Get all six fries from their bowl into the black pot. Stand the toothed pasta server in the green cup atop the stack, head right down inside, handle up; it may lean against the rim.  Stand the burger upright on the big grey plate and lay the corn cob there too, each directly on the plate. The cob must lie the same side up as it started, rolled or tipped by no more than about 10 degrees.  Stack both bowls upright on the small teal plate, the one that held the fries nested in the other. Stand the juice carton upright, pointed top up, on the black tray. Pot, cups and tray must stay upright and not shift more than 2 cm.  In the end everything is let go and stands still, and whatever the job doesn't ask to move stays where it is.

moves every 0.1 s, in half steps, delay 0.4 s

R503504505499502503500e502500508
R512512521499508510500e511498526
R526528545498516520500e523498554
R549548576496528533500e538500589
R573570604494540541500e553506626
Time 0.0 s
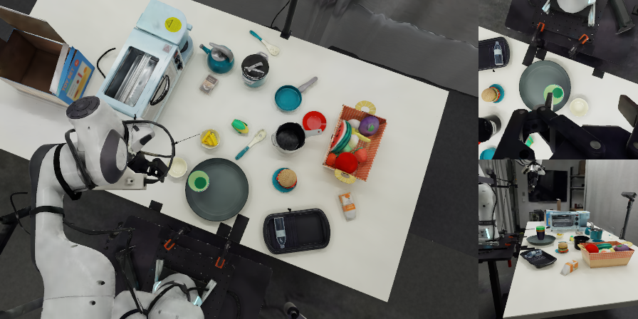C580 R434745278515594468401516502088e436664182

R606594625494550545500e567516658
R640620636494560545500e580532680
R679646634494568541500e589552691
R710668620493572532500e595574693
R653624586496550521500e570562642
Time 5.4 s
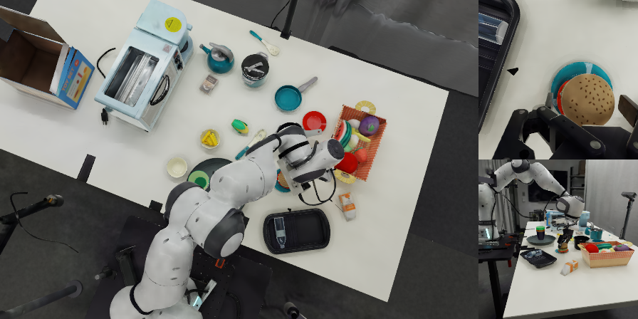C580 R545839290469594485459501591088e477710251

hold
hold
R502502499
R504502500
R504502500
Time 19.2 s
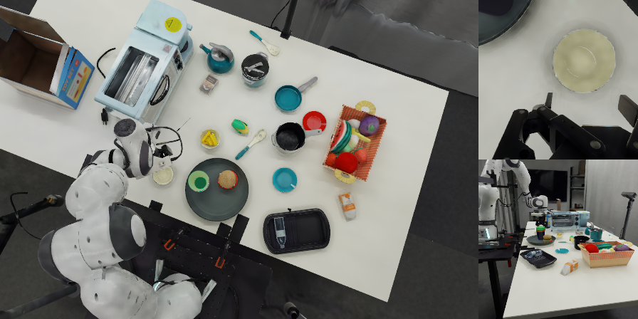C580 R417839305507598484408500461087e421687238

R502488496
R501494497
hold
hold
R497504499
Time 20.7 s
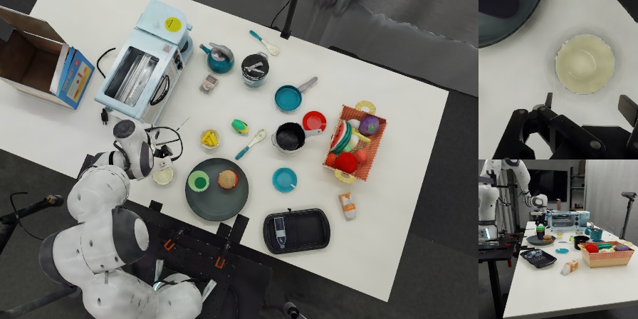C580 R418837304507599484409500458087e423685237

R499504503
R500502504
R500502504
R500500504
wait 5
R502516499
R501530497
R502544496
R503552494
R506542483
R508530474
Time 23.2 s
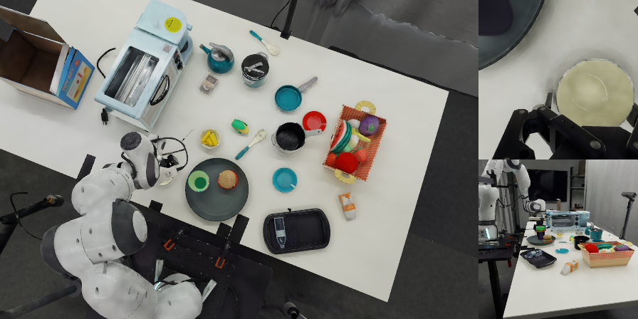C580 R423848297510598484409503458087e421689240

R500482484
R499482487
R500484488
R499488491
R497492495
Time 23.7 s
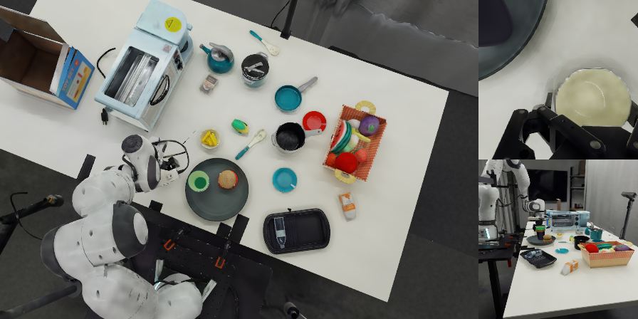C580 R423847295510598484409502459087e422687239

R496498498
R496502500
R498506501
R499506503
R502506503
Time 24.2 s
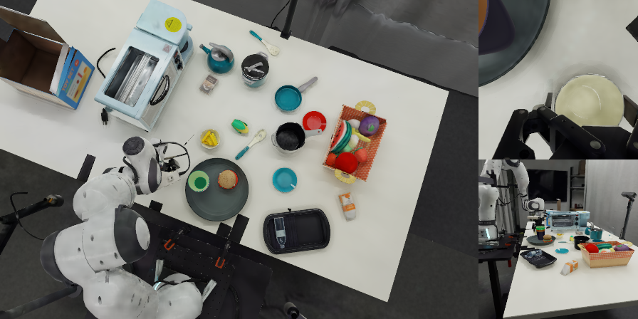C580 R424845293508598485409501458087e424685237

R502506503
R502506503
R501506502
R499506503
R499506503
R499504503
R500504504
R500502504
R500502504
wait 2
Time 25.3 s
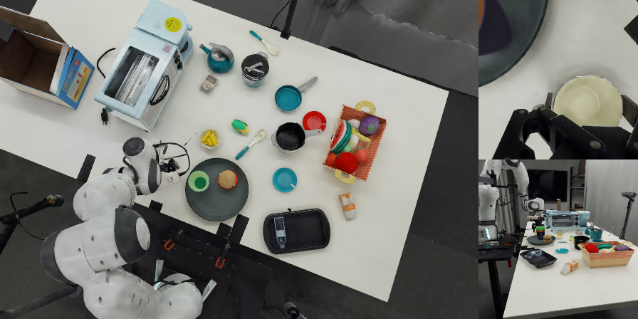C580 R423845293507599484409500458087e424685237

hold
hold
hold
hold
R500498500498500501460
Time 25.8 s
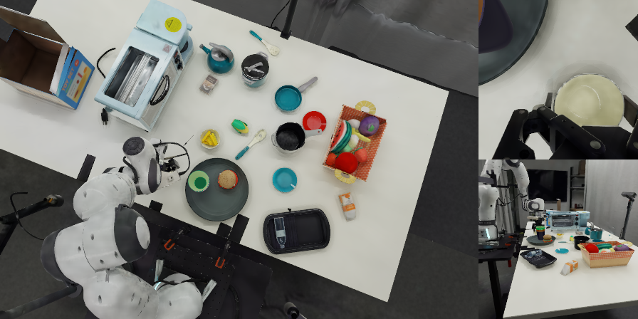C580 R423845293508599485409500458087e424685238

R500498500498500501460
R499498498497500499460
R501500497497500499460
R500500496497500499460
R500500496
R500500496
hold
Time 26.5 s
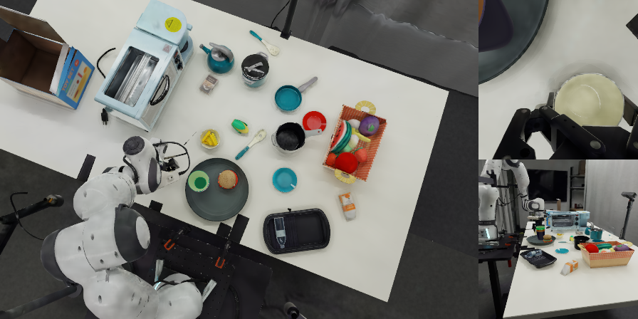C580 R423845294507599485409500458084e424685238

hold
R502474499
R503448501
R518404503
R535366505
R559334505
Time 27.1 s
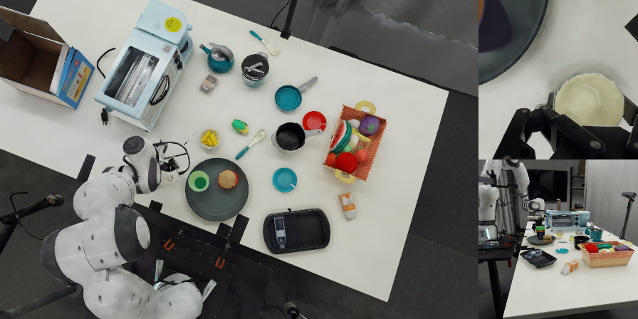C580 R423845293507598484409500458084e424685237

R575318502
R600328492
R621346485
R644382476
R660412473
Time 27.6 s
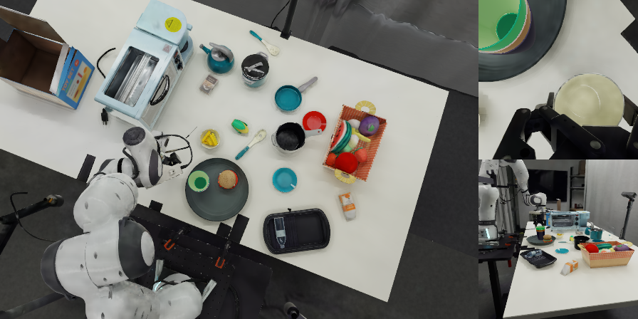C580 R429830297508598482409500458084e429678230

R671446471
R674468472
R674484472
R673490475
R674492484503496498490
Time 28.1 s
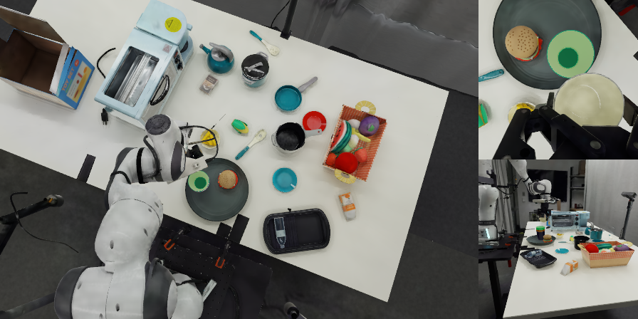C580 R454806298507598483408499460084e442669215

R678496491504496495490
R681504496504496495490
R681514500502496496490
R680532506502496496490
R682548509501496495490
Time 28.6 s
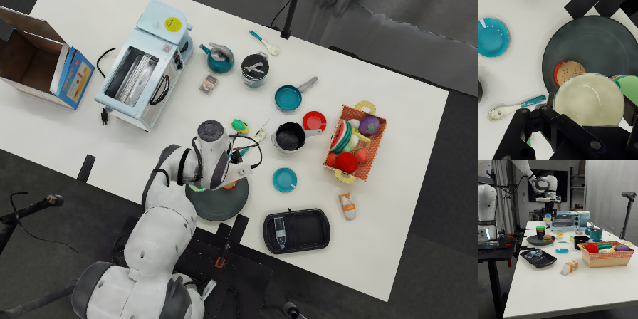C580 R487803292505598483408498460084e449669213

R664584510503498494490
R648614511503498494490
R620636511500498493490
R599646511500496493490
R581636515501496495490
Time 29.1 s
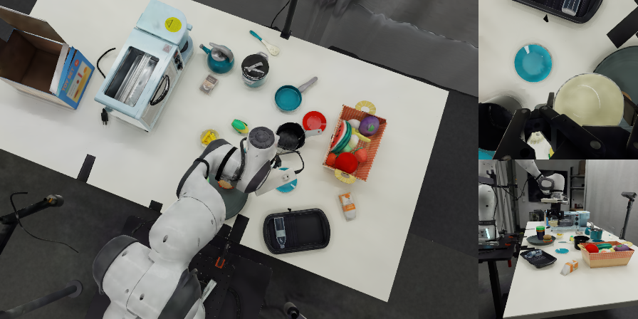C580 R520805288505599484409497459084e455674223

R569622515503496494490
R554592517504498495490
R541568518504498495490
R528544520506498494490
R519528521507498496490
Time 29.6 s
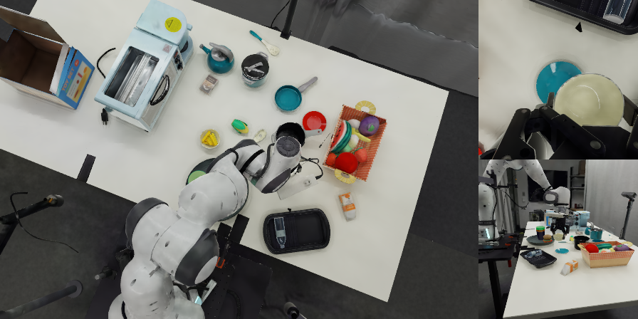C580 R538828286505598482409497459084e463688241

R516516519507500496490
R514508515507500496490
R514504512507500496490
R514500512507500496490
R512500512507500496490
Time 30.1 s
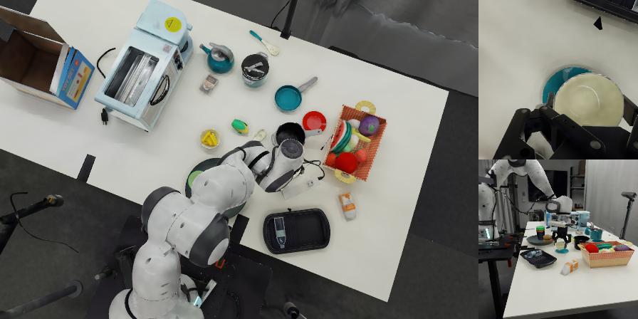C580 R543841287505598481409497458084e468698247

R512500512506498494490
R512500512506498494490
R510500508505498497490
R505502504
R502500499
hold
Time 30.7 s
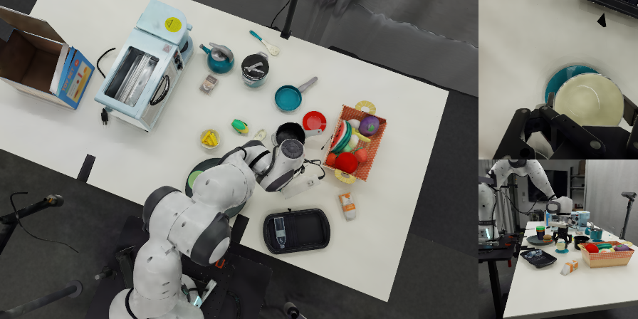C580 R544841288506598482409498458084e468699248

hold
hold
hold
hold
hold
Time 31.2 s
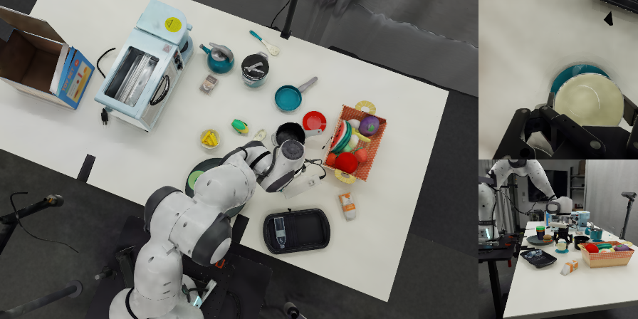C580 R545842289507599484409500458084e469699248

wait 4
R498506501
R499512503
R499518503
R501522502
R504522502
R505520501
R505516501499502498514
R508512502
R508510502
R506508503
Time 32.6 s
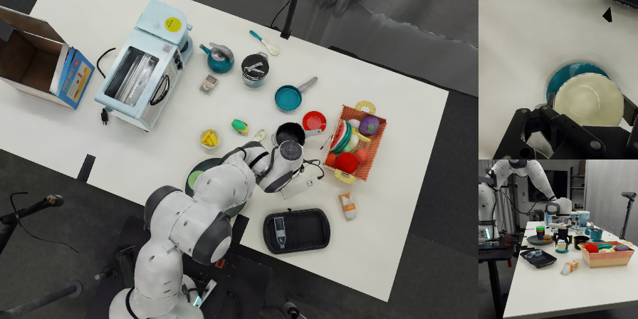C580 R543843289507599485409500458084e469699248

R506508503
R506508503
R506506503
R506504506
R505502504
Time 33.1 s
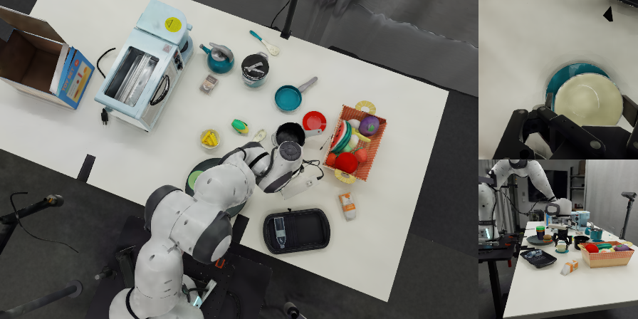C580 R543844289507599485409500458088e469700249

R502500503
R499486503
R497472502
R495456503
R493440500
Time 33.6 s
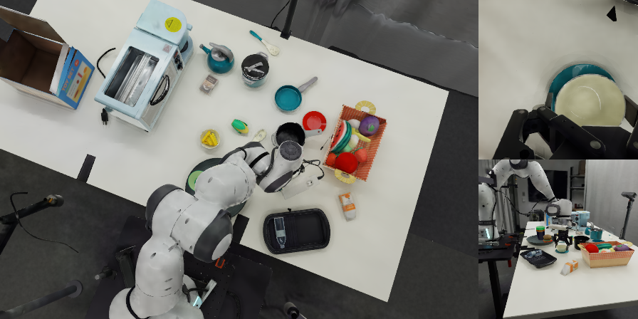C580 R544845289508598484409500458088e469701249

R478410510499494503500
R462384518500488504500
R440360535501482506500
R422346546500476507500
R403356560501472509500
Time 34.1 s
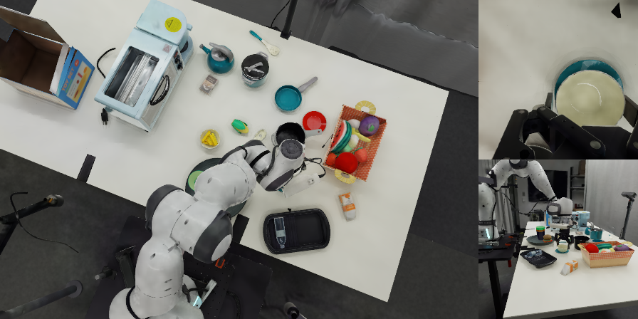C580 R546842291509599486409502459088e468700248

R392374568501472509500
R384404580500470507500
R383428590499470505500
R383456597499470505500
R386476602499470505500
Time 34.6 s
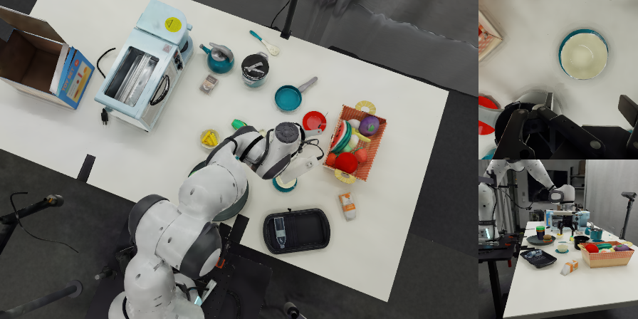C580 R537821305508599492414503449088e462690242

R394508600499470505500
R403536599499470505500
R421568586496472505500
R435592575496472505500
R456596559498476504500
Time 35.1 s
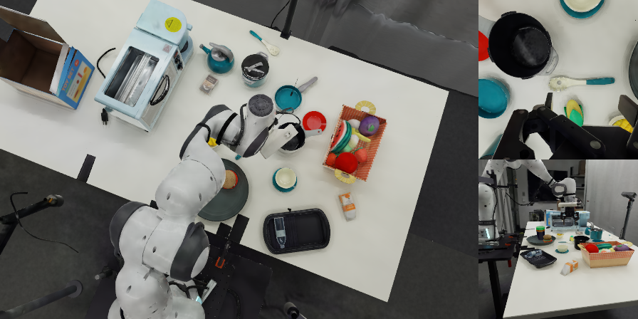C580 R515810327504600499424503435088e456687241

R468590549499478503500
R485568537501482502500
R491548528501486502500
R497524518501488502500
R500508512501490502500
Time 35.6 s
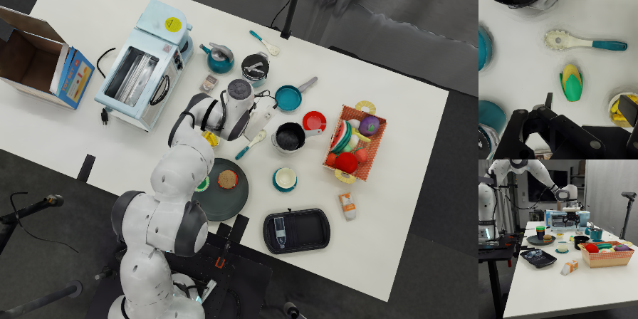C580 R499822342501600499434500425088e454695249

R501498506501492502500
R501496502501494502500
R500498500501494502500
R497498499499494503500
hold
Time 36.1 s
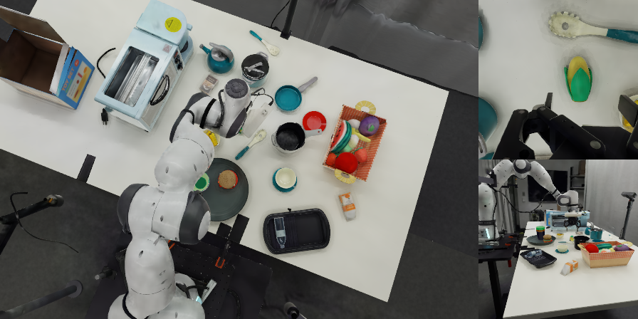C580 R497830346501600499438500422088e455702254

hold
R498500497
R498500497
R500500496
R500500496
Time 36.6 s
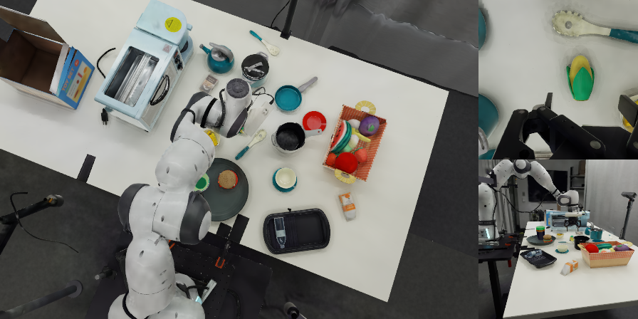C580 R498830347500600500439500421088e455702254

R498500497
hold
hold
hold
hold
hold
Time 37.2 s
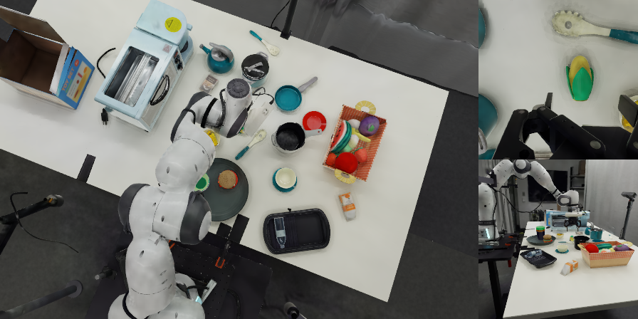C580 R497830346500600500440500420088e455702254

R504518495502492499500
R511538491502484499500
R511556491502484499500
R513568495501488497500
R512566500502492496500
R509560507504496495500
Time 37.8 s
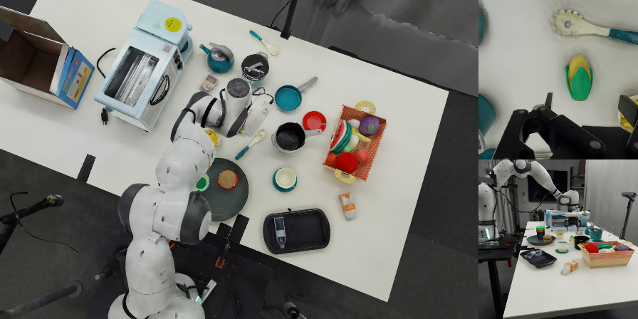C580 R497830346499600499441499419088e455703255

R507544512507496496500
R506532515507498496500
R506520515505498497500
R508512514505500497500
R507508512505500497500
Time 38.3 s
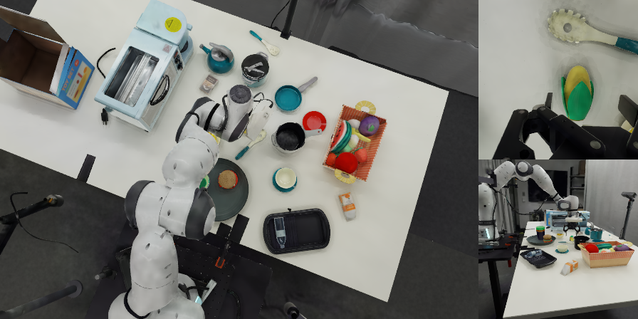C580 R498841343499600497446497416088e457708257

R506506510505500497500
R505504509505500497500
R505504509505500497500
R505504509505500497500
R504504507
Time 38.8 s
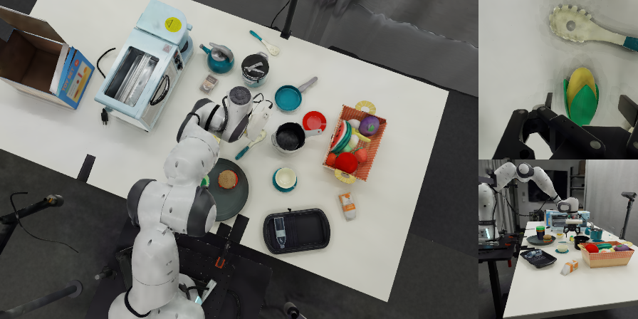C580 R498844344499600497446497416088e457710258

R502504503
hold
hold
hold
hold
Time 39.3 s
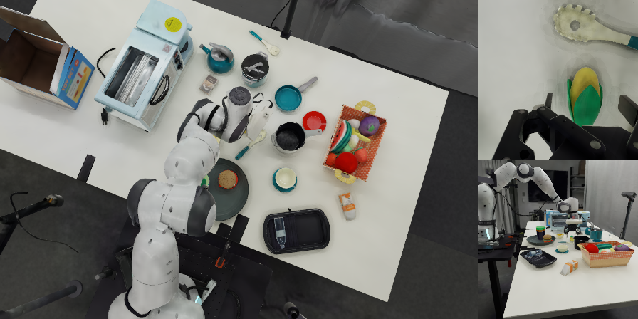C580 R499844345500600499446499416088e457710258

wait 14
R499496498500500500460
R499498498500500500460
R499498498500500500460
R500498500500500500460
R500500500500500500460
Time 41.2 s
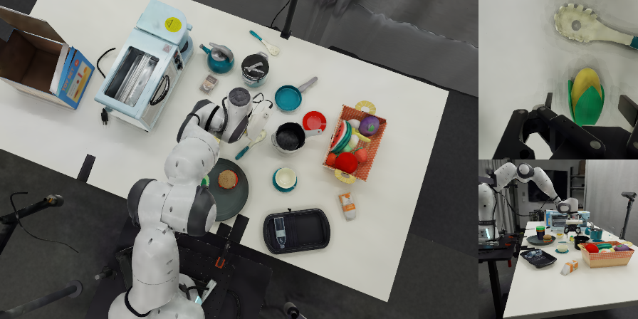C580 R499845345500600500446500416086e457711258

R500500500500498500460
R500500500500498500460
R500502500500498500460
R500502500500500500460
R500502500500500500460
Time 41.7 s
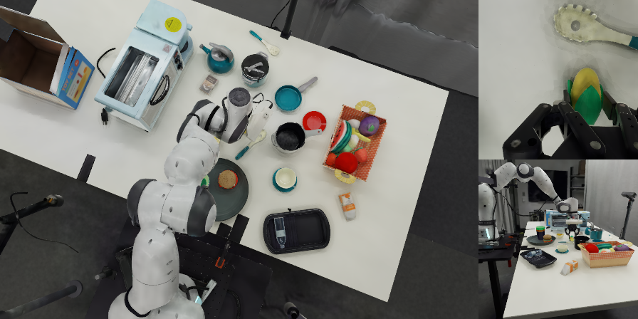C580 R499845345500600500446500416044e457710258

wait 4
R500478500
R500452500
R500408500
R500372496
R498340485
R498320473493500500490
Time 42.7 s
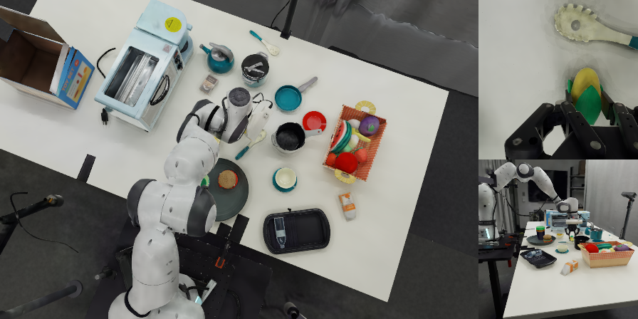C580 R499844345500600500447500415042e457709258

R488334428492508498490
R478356388492518498490
R465400342491526496490
R456432315489532497490
R451460302492536498490
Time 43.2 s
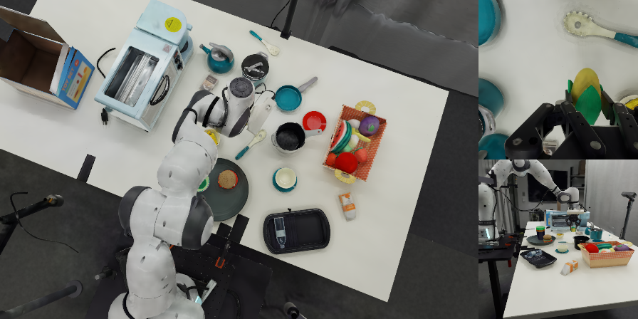C580 R499821347499600503447502415042e456697250

R452472303495538496490
R453480305500538496490
R453480310500538496490
R452480312502538496490
R453480317502538496490
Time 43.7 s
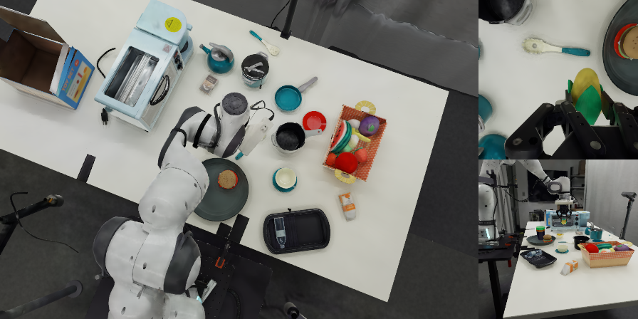C580 R493806323499600500435499424042e452678230

R452494324505538497490
R455506329506538499490
R469550372506530499490
R485588416505522497490
R500612461502516496490
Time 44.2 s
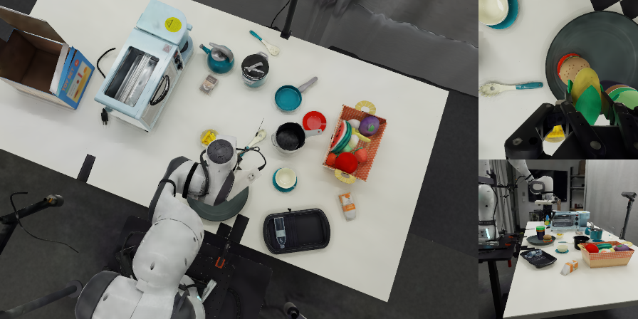C580 R485806288500600497420498440042e451667206

R512624488500512496490
R520622507497508495490
R528618516494504494490
R528600520493500492490
R527582526494500494490
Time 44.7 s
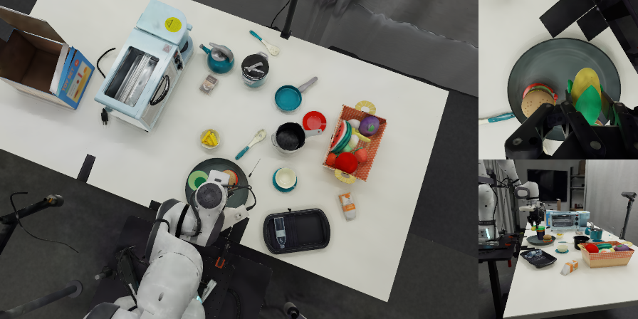C580 R477818266498600501413499451042e452665195

R526558529
R525542527
R523526528
R521518527
R518512527
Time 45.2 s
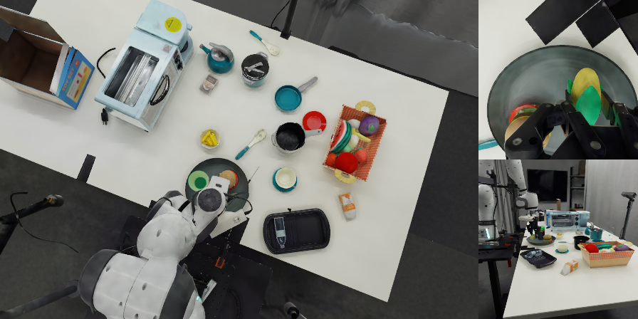C580 R477835264500600499412499453042e451671218

R515508526
R514508524
R514508524
R512508521
R508508514
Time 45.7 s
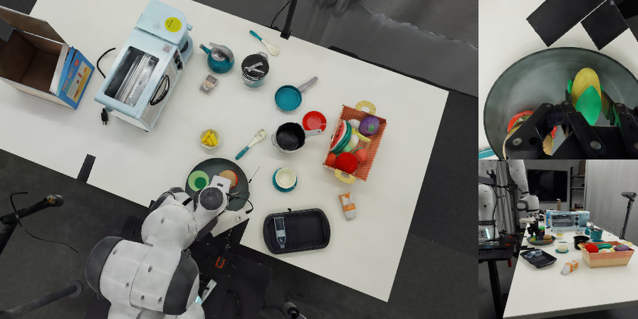C580 R478839265500600499412499453042e452674224

R504506507
hold
hold
R496496498
R496496498
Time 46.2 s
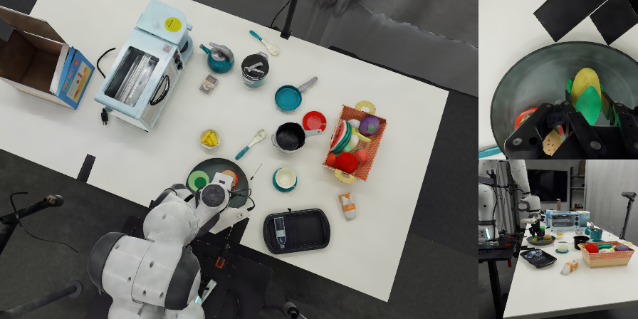C580 R480839268501600499411500454042e452675226

R496496498
R496496498
R498494497
R498494497
R498494497
R498496497
R498496497
R498496497
R498494497
R499496498
R499496498
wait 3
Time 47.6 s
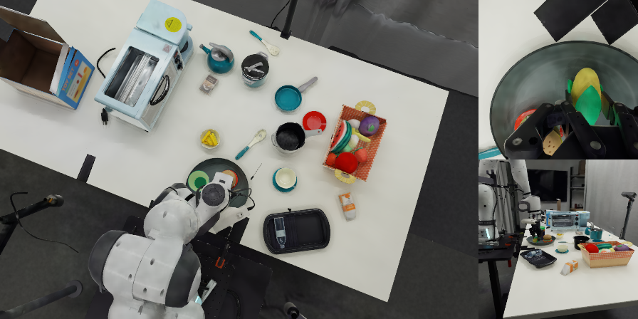C580 R480840268501600499411500454042e452676227

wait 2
R503508501
R501516502
R501522502
R499526503
R499528503
R503528505
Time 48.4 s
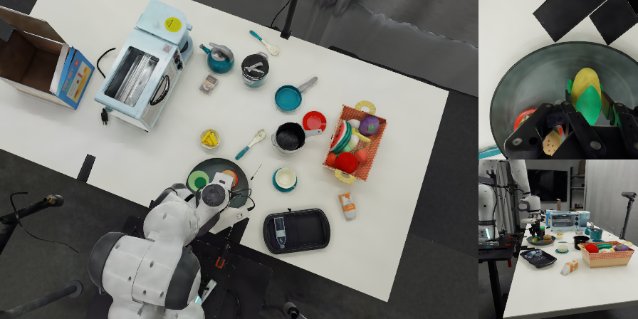C580 R480839267500600499411500454042e452675226

R504526507500498496535
R506522510501498495535
R507520512501500495535
R508518514501500495529
R508518514501500495520
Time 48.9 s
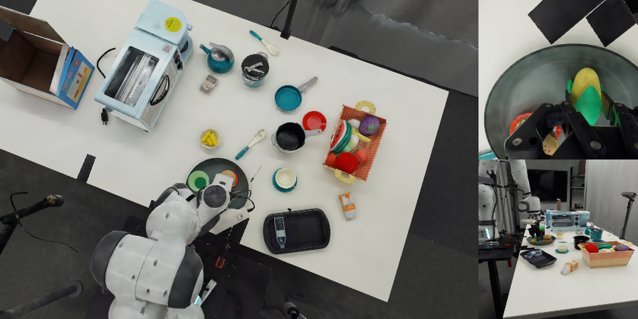C580 R479841266498600498411498454042e454676227

R506518510502500496511
R504514507
R502510503
R503502501
hold
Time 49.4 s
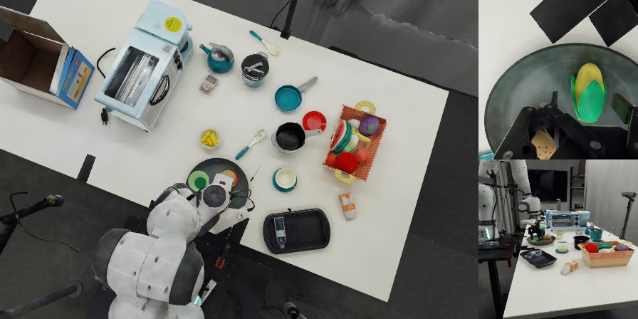C580 R479842267500600499411499454076e454677228

R500494500
R500494500
R497494499
R497494499
R497474499
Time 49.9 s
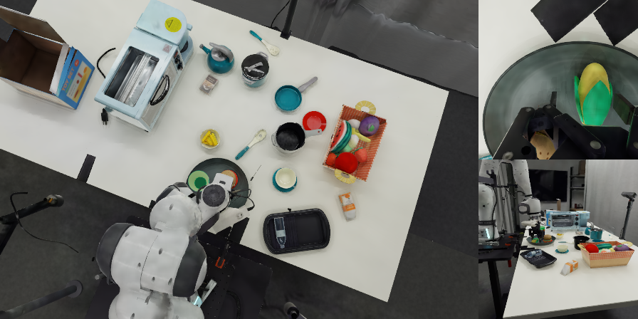C580 R480844268501600499411500454077e455678231

R497456499
R498424501500504500500
R491400501498508501500
R483376503498520504500
R477360504500530507500
R482346513500544507500
R492336521500556507500
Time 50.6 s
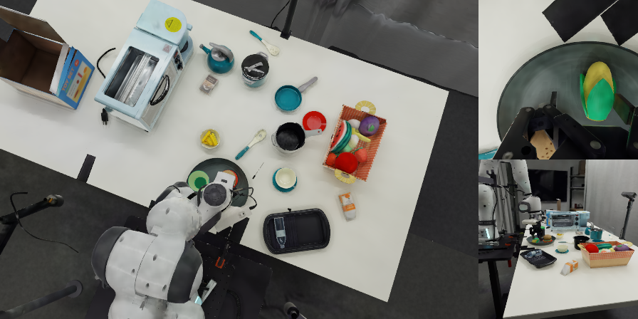C580 R483839269503600500411503454077e453676226

R513346550500566504500
R536360576499572503500
R558402603496572500490
R569442622493572500490
R573496636490572499485
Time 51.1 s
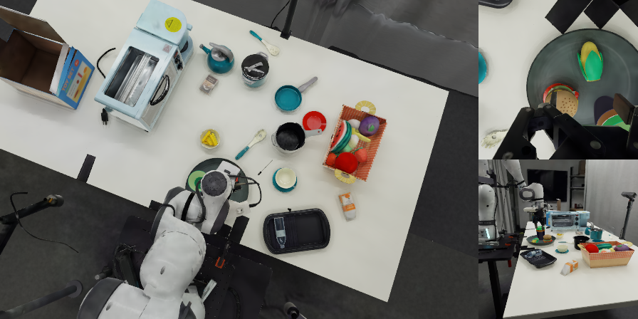C580 R483815276501600501404501474077e453666203

R576540645486574499492
R571592637483574498494
R568628627482574497500
R556652599484570496500
R551658579485564495500
